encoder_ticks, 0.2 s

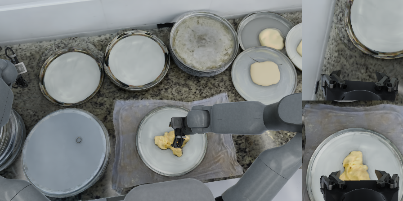R joints 66 51 -130 123 75 -22 -14, 328 -134 115, 2 27 -96, 100 -7 0, 88. L joints 144 47 -82 -46 -29 12 41, 710 522 163, 45 13 -88, -85 -24 -47, 89. Camera 110 -14 1284, 32 -4 -95, -13 -99 0
2801,2624,567,3453,2897,1801,1888,88,3686,2577,1113,1523,1723,2183,2513,89

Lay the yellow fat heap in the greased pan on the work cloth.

done
